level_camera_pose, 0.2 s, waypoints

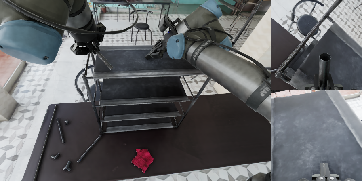R 84 384 560, -67 74 10, 14 -1 99, 0. L -136 285 445, 1 85 53, 68 -39 62, 14. Camera 945, 4 75 66, 100 -6 0
R521596390433574510514499599000 L466571361501585553568461562014

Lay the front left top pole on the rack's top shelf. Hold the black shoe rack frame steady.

R521597390434574510514500599000 L468573363505590543555462574000
